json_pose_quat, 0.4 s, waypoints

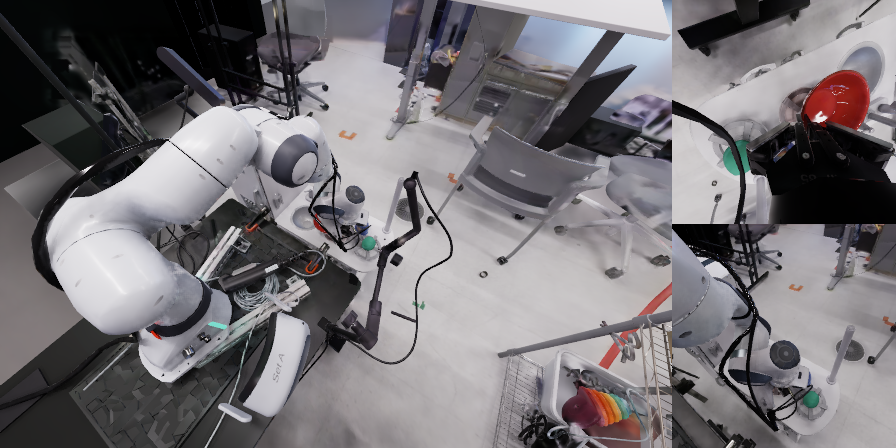R 577 -20 83, 9 23 -97, 30 92 25, 7. Camera 73 -372 1035, 45 33 -83, 60 -80 1
{"arm": {"position": [0.577, -0.020, 0.083], "rotation": [0.024, 0.157, 0.980, 0.123], "gripper": 0.007}}

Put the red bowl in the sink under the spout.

{"arm": {"position": [0.573, -0.019, 0.095], "rotation": [0.021, 0.157, 0.979, 0.126], "gripper": 0.000}}
